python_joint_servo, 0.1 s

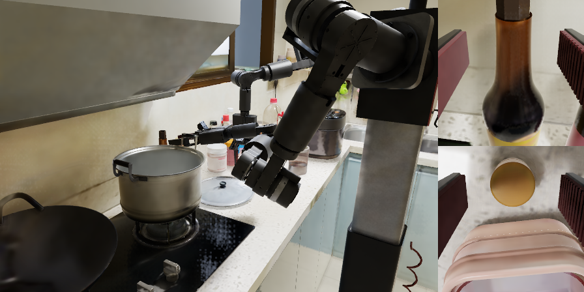R joints -15 87 27 -39 70 80 -46, 477 -30 29, -1 1 -100, 99 17 0, 58. L joints 60 94 -41 -79 52 85 -94, 611 233 181, 95 21 -24, 21 -98 0, 56. Camera -176 1043 529, 56 -77 -31, -81 -59 0
right.servo_j([-0.270, 1.526, 0.479, -0.672, 1.217, 1.391, -0.801])
right.gripper.move(0.058)
left.servo_j([1.047, 1.633, -0.710, -1.379, 0.900, 1.491, -1.640])
left.gripper.move(0.056)

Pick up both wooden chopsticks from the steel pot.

right.servo_j([-0.271, 1.521, 0.482, -0.684, 1.214, 1.397, -0.796])
right.gripper.move(0.060)
left.gripper.move(0.058)
